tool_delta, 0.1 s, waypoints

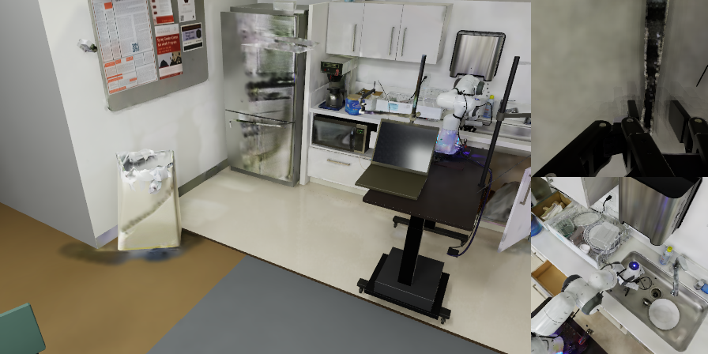R 1770 1303 3308, -1 100 7, -98 -2 22, 34. Camera 1180, 0 46 89, 100 0 0

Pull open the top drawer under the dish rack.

R493498508503498500499
